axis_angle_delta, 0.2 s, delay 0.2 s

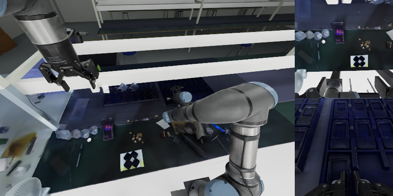R 705 -335 23, 66 2 -75, 2 -100 0, 20. L 377 190 518, -1 0 -100, -1 -100 0, 88. Camera 54 0 786, 67 -11 -74, -16 -99 0

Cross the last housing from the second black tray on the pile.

right position: 0.0 0.0 -0.2; rotation: 0.00 -0.01 1.00 0.5; gripper: 0.0
left position: 0.0 0.0 0.0; rotation: -0.42 0.41 0.81 0.1
